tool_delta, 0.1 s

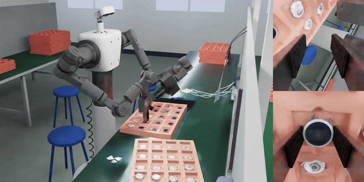R 66 849 1760, 5 100 -2, -32 0 -95, 41. L 141 739 1913, -76 57 -30, -45 -80 -39, 34. Camera 888, 0 34 94, 100 0 0

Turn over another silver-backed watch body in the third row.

R500500506500500500494 L499500502500500500501
